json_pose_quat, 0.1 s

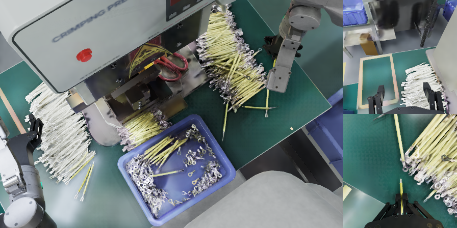R 316 -371 8, -2 3 -100, 76 66 1, 3. L 473 218 146, 82 -14 -55, -16 -99 2, 72. Camera 138 61 1070, 19 -13 -97, -57 -82 0
{"right": {"position": [0.316, -0.371, 0.008], "rotation": [0.015, -0.415, -0.910, -0.010], "gripper": 0.003}, "left": {"position": [0.473, 0.218, 0.146], "rotation": [0.047, 0.878, -0.065, 0.471], "gripper": 0.072}}

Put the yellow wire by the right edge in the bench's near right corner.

{"right": {"position": [0.316, -0.371, 0.017], "rotation": [0.016, -0.415, -0.910, -0.010], "gripper": 0.000}}
